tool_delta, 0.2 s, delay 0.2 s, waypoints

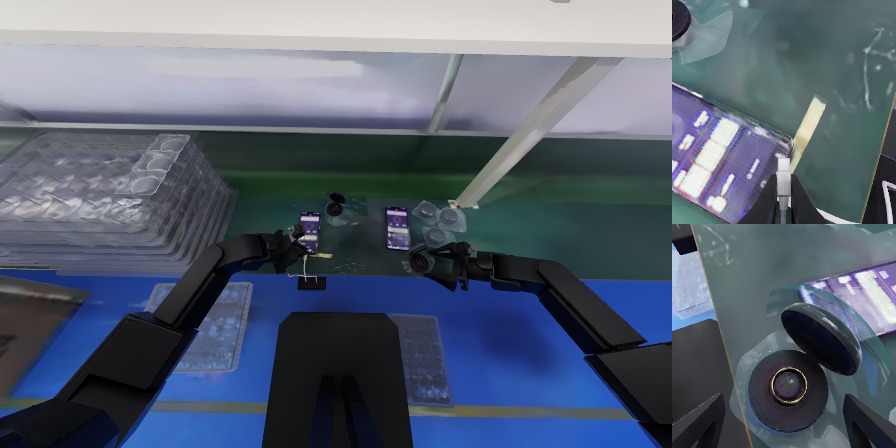R 281 528 170, -74 59 31, 40 2 92, 71. L -89 528 206, 64 71 29, 40 0 -91, 8. Base. Camera 569, 1 87 49, 100 -1 0

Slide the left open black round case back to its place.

R556511475483494510501 L500500500500501500492 B500500500
